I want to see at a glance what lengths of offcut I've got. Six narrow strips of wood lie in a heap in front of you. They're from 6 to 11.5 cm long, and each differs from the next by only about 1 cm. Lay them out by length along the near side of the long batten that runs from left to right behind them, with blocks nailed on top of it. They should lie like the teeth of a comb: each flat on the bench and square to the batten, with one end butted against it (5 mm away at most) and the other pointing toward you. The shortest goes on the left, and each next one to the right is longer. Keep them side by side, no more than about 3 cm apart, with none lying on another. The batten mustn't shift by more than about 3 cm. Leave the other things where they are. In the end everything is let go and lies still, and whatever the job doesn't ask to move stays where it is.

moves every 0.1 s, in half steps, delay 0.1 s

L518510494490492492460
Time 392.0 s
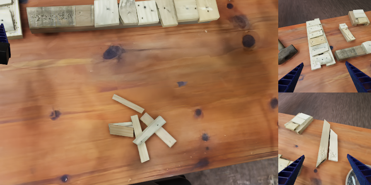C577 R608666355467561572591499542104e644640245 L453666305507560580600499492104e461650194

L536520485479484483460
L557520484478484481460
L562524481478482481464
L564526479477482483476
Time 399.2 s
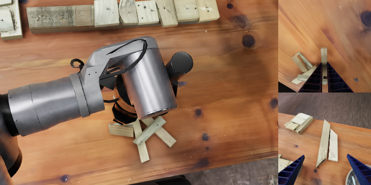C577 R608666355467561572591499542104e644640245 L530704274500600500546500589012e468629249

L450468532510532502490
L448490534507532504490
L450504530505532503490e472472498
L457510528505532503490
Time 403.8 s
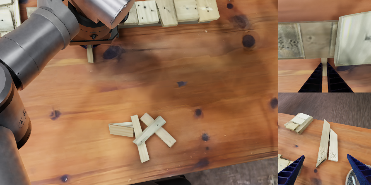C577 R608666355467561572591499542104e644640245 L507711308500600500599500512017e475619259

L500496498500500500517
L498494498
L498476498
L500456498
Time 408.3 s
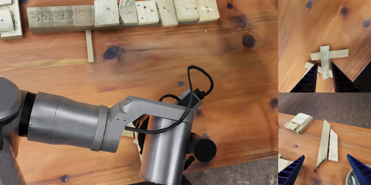C577 R608666355467561572591499542104e644640245 L545706258515598514568500427034e473626254

L500510498
L500512498
L500512498
L502512498
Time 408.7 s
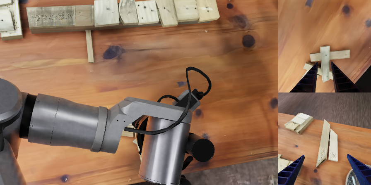C577 R608666355467561572591499542104e644640245 L545708258515598514568500427034e473627253

L502508498
hold
hold
hold
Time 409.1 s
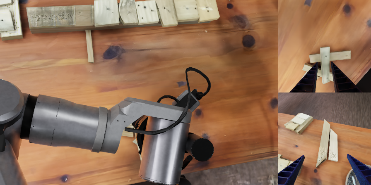C577 R608666355467561572591499542104e644640245 L545709258515598514569500427034e473627253

L500500498500500500466
L500500500500500500466
L500500500500500500481
L500500500500500500481
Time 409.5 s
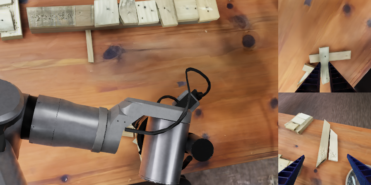C577 R608666355467561572591499542104e644640245 L545709258515598514568500427020e473627253

L500500500500500500481
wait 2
L500498500
L500496500
L500476500
L500456502
L484448525502488498490
L468452544502478498490
L458474554502478500490
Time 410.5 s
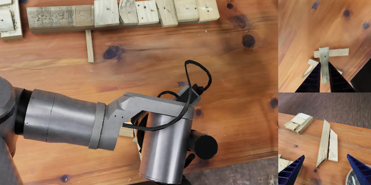C577 R608666355467561572591499542104e644640245 L542700262514598515574500433020e470623254

L457492558502480500490
L460500551502482500490
L459506548502480500490e473502482
L456510552502478498490e474506480
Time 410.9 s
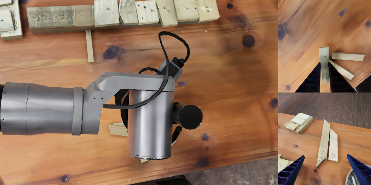C577 R608666355467561572591499542104e644640245 L534699272512598518582501443020e464620253

L469506538502484500490
L474506535502484500490
L469508540500478498490
L464510543502472500490
